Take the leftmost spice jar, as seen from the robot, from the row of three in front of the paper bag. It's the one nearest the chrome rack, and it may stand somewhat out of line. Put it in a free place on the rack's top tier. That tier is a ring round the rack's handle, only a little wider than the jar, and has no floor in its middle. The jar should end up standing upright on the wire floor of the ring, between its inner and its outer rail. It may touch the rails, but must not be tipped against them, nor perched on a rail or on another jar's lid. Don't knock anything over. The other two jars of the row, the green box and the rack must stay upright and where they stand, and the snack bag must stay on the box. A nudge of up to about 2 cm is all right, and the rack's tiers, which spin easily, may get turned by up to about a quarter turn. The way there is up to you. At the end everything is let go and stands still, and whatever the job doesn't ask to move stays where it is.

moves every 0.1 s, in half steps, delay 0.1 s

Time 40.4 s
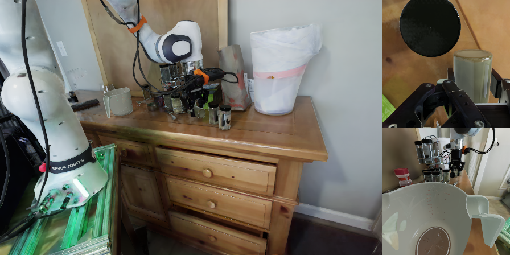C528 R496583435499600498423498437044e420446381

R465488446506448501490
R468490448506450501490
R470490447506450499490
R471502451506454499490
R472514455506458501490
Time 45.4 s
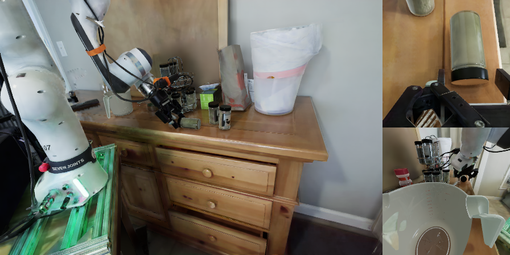C528 R480588425556579475460499408066e408443380

hold
hold
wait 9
R498498498502500500460
R498498498502500500460
R498498498502500500460
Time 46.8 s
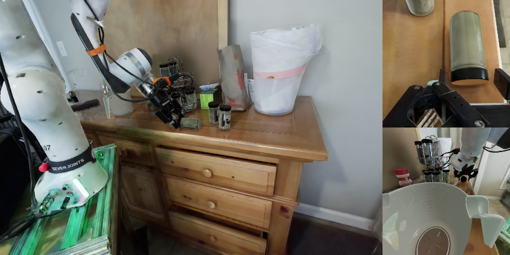C528 R480588425556579475460499408058e408443381

R498498498502500500460
R498498498502500500460
R498498498502500500460
R498498498500500500460
hold
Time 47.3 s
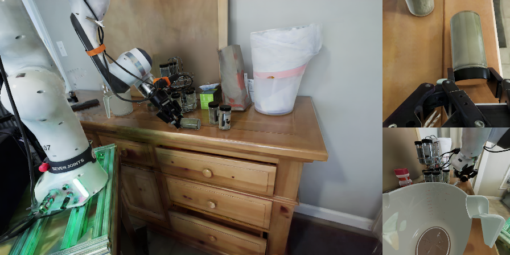C528 R480588425556579475460500408045e408443380

hold
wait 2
R500468502
R500436502
R500392502
R500358502
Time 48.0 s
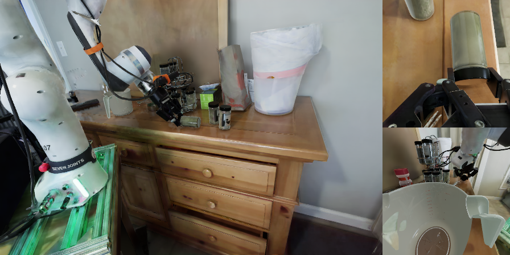C528 R481584425555579475459500409045e404443378

R500360502505498505490
R500372498509500512490
R500402492513504524490
R498428492518508535490
R500444498522508542490
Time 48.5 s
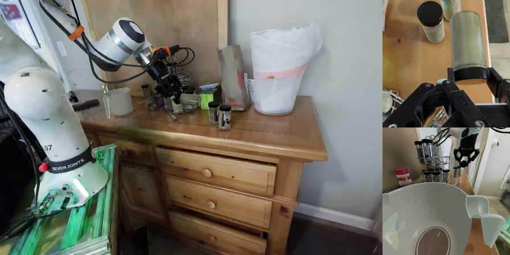C528 R483561427550584481458505409045e386443364

R503448505522508544490
R507446513523506546490
R506444517521506549490
R507442521521506549490
R505442523523506550490
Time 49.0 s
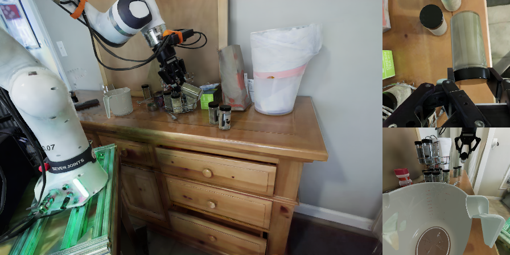C528 R485550428528596496450511414045e385444355

R506444525523504550490
R508446527523504550490
R508448529524502552490
R511448532524502552490
R512452536526502552490
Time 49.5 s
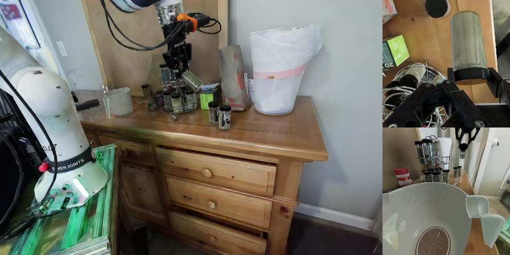C528 R487537429503599513441513420045e390444352

R515454538526502552490
R513460540526502552490
R512464543525502550490
R510470547525502550490
R509472549525500550490
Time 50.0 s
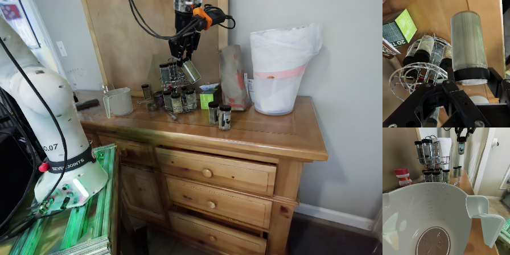C528 R489527432479592533433511426045e398443355

R507472570525500546490
R510468590524498542490
R508470599518498535490
R503482606518496533490
R498494603515496529490
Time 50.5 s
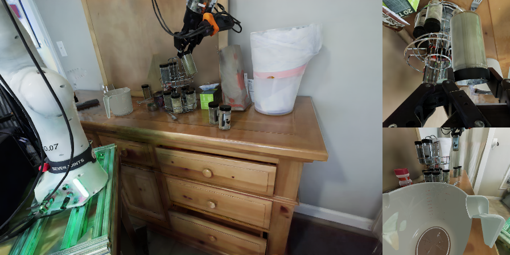C528 R490521443461578549427507432045e408442363

R495502595512496528490
R494506581510496525490
R494504565509496521490
R494504557508496517490
R495502550508496517490
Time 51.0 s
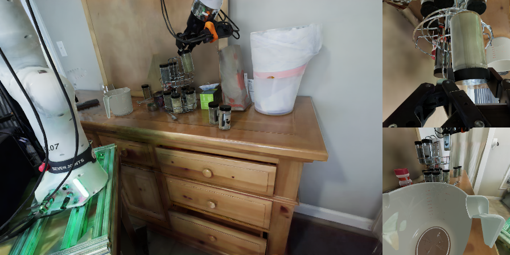C528 R489521456454569555426503433045e414443371

R494502546505494515490
R494502544505494513490
R493504543505494513490
R491504543505494513490
R491504541505494513490
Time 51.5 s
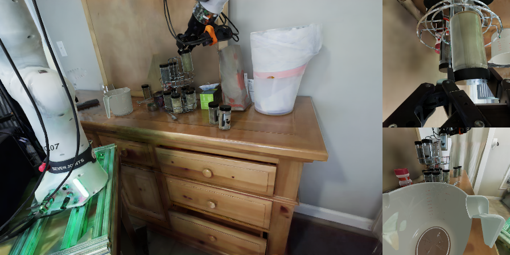C528 R489521461451565558425502434045e416444374

R492504539505494511490
R493504534502492510490
R494502528502492508490
R494502526502492508490
R493502524502492508490
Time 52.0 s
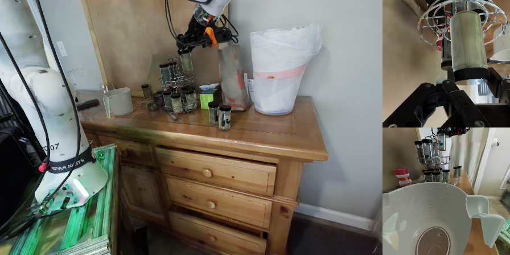C528 R489521463450563559424502435045e417444375

R493502524502492508490
R493504524502494508490
R496506519501494506490
R499506513
R501504506
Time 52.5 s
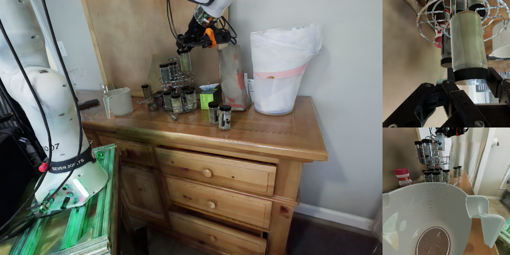C528 R487521466447561558426500433045e419445377

hold
R503496495
R501496494
R499496494
R495498497
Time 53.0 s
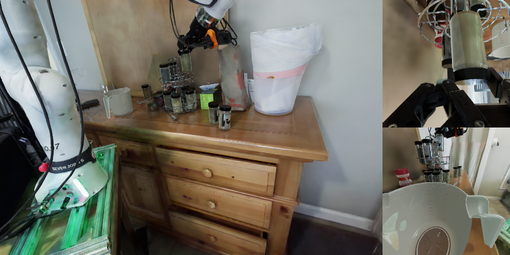C528 R488521466446561558427499432045e420446379

R494498499
R494498499
R494498499
R496498499
R498498498
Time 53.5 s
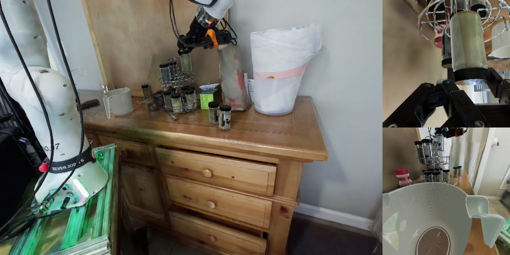C528 R488521466446561558427500432045e420446379

R497498497
R497500497
R498502498
hold
hold
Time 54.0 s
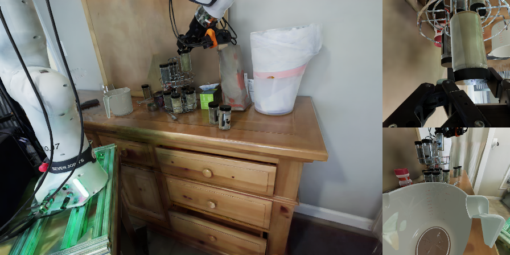C528 R488521466446561558427500432045e420445379

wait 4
R499504504
R495508507
R492512510
R492510512
R495514513
R495516513
